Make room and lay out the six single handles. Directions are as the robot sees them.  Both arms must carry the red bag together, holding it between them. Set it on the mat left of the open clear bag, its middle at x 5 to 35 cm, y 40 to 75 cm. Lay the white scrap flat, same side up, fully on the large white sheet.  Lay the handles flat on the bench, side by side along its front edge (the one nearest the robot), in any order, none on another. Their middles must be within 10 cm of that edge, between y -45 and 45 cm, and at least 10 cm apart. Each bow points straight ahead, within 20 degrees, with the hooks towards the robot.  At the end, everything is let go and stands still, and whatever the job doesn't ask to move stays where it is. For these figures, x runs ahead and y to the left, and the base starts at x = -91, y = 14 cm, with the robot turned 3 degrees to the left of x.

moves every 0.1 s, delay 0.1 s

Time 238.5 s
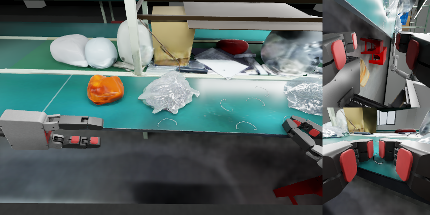C546 R647638362455503589589501545053e645621222 L434631340593533519533406501106e339604252 E500546

hold
R500500500500500500510
R500500500500500500506
hold
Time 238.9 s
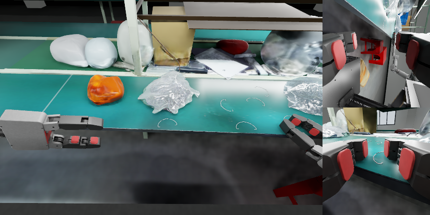C546 R647638362455503589589501545022e645621222 L434631340593533519533406501106e339604252 E500546

R500501500500500500518
hold
R500501500500500500511
hold
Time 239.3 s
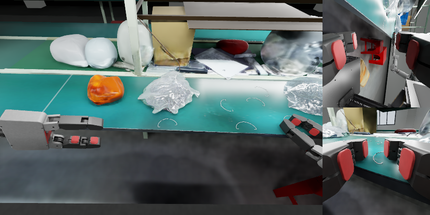C546 R647638362455503589589501545050e645621222 L434631340593533519533406501106e339604252 E500546

hold
R500500500500500500520
hold
R500501500500500500513
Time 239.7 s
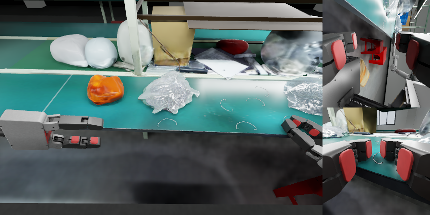C546 R647638362455503589589501545051e645621222 L434631340593533519533406501106e339604252 E500546

hold
hold
R500500500500500500517
hold
